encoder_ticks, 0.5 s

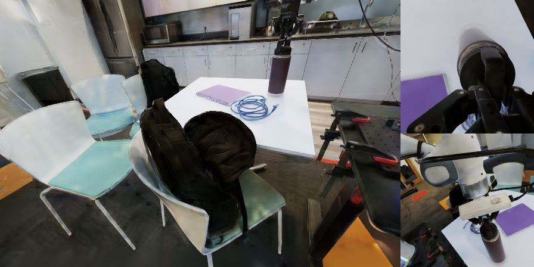R joints -20 14 -24 -115 6 128 -105, 429 -405 259, -1 -1 -100, -83 56 0, 21. Camera 405 557 378, 40 -72 -56, -90 -43 -10
1821,2205,1771,736,2120,3499,855,21

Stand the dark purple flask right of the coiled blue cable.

1819,2203,1775,734,2121,3500,855,60
